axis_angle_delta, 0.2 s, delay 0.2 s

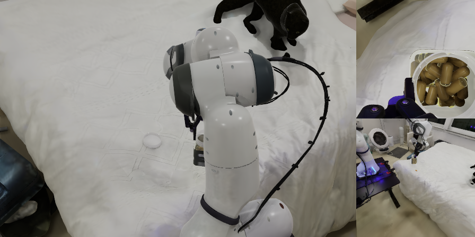R 476 -173 241, -29 14 -95, 50 86 -3, 62. Camera -607 420 1454, 67 -31 -68, -42 -91 0

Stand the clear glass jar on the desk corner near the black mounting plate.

position: -6.8 -1.8 2.3; rotation: 0.34 0.07 -0.94 6.4; gripper: 2.2
